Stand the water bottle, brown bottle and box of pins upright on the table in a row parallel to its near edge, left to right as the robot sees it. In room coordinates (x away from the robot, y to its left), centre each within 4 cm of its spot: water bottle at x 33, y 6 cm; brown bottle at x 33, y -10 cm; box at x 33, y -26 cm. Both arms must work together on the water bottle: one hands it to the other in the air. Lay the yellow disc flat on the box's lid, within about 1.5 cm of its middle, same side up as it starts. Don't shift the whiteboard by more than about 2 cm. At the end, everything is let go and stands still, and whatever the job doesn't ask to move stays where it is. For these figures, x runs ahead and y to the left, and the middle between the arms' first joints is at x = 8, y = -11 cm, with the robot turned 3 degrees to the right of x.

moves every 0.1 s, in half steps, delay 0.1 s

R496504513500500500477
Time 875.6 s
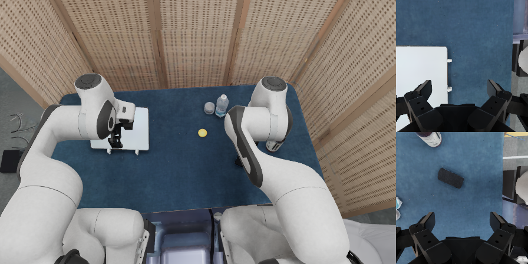C563 R553713349499600498499498400085e555627233 L430712349501600500501500400085e430627230

R496508526500500500477
R491516549500500500481
R487518561500500500489
R483518566
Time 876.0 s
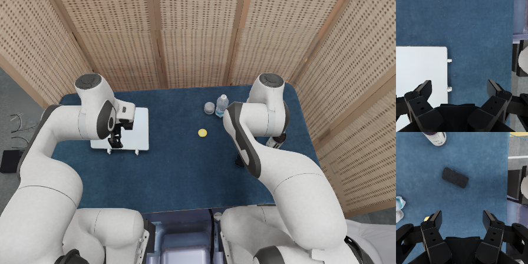C563 R552715355499600498499498400063e555624239 L430712349501600500501500400085e430627230

R485518564
R486518563
R487518561500498500500
R486518563
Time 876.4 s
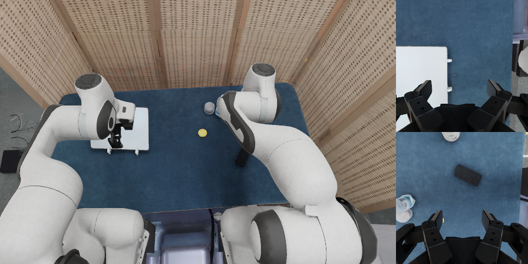C563 R549719369499600498499498400062e555620255 L430712349501600500501500400085e430627230

R486518563500496500500
R488518564
R488518564
R488518564501498499500
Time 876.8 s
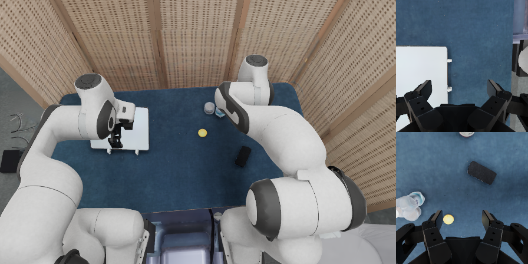C563 R547723382499600498501498400062e554619270 L430712349501600500501500400085e430627230

R486518563
R487520561501496499500
R489518563
R490518564500496500500
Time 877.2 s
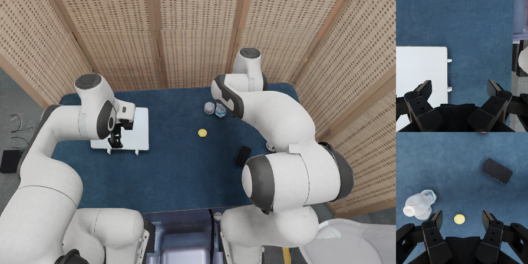C563 R544727394500600499503499400062e553621284 L430712349501600500501500400085e430627230

R488518564
R488518564500498500500
R488518564501498499500
R489518563501496499500
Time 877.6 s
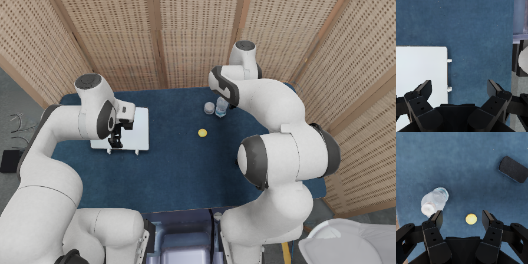C563 R541732409499600500506500400062e552625298 L430712349501600500501500400085e430627230

R488516554
R493512537
R496508529
R496506526
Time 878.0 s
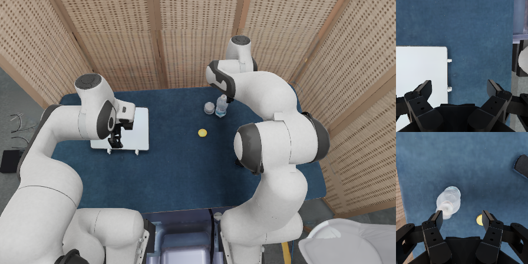C563 R540734417500600500507500400062e552629306 L430712349501600500501500400085e430627230

R494508527
R497508521
R497504516
R498502509
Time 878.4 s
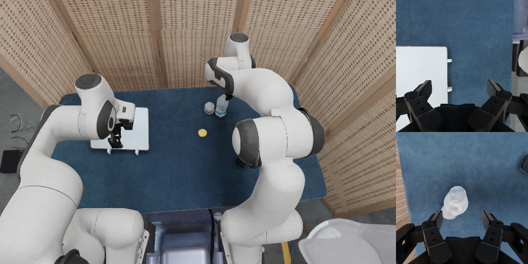C563 R539736422500600500507500400062e551631310 L430712349501600500501500400085e430627230

R498502509
R499504513
R498506517
R498506514
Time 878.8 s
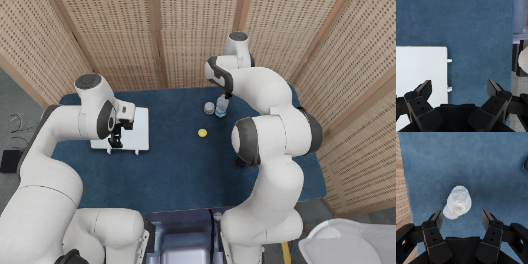C563 R539736424500600500507500400062e551632312 L430712349501600500501500400085e430627230

R497502506
hold
hold
hold
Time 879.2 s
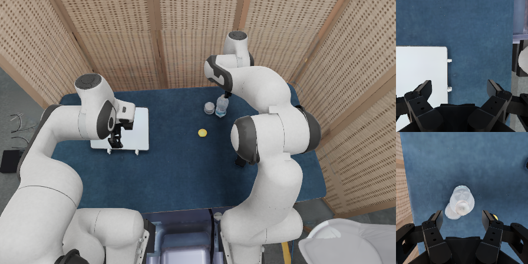C563 R538737426500600500507500400062e551633314 L430712349501600500501500400085e430627230

hold
R500512500
R499524501
R499534501
R497532503
R497522503
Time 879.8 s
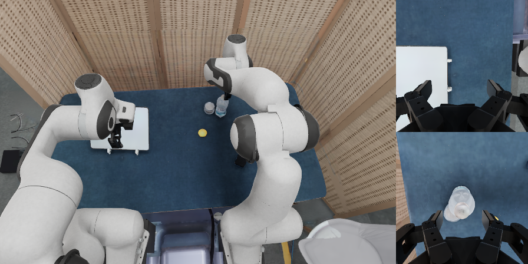C563 R538741425500600500507500400062e551634315 L430712349501600500501500400085e430627230

R499516504
R500516503
R500512503
R500510503
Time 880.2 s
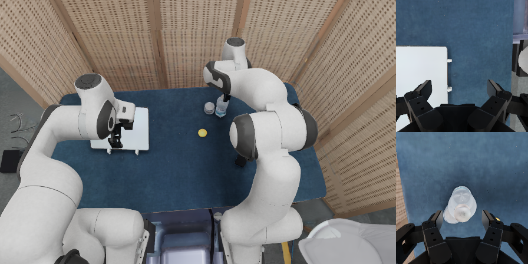C563 R538745426500600500507500400062e551635317 L430712349501600500501500400085e430627230

R500512503
R499516501
R499514501
R499506501
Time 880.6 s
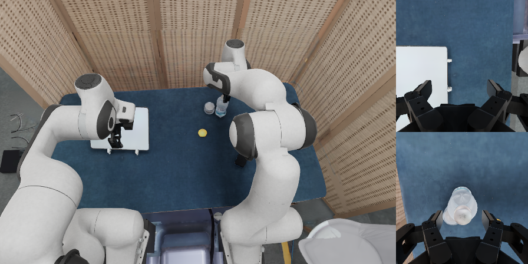C563 R538747426500600500507500400062e550636317 L430712349501600500501500400085e430627230

hold
hold
hold
R501500501500500500460
R501500501500500500460
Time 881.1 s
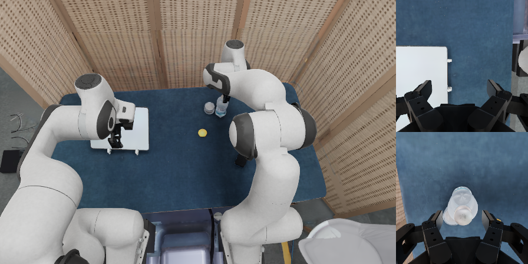C563 R537747426500600500507500400058e550636318 L430712349501600500501500400085e430627230

R500502500500500500460
R500502500500500500460
R500502500500500500460
R500500500500500500468
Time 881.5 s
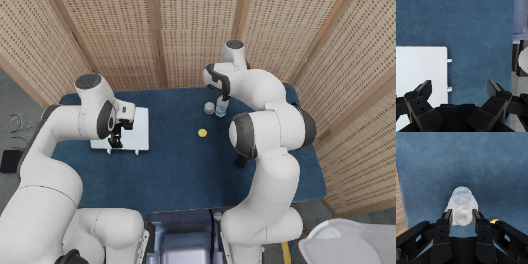C563 R537748426500600500507500400030e550636318 L430712349501600500501500400085e430627230

R501500499500500500472
R501500499500500500473
R500486500500500500473 L513506504500500494500
R500470500 L526512510501500487500
R498444493 L548522519502500477500
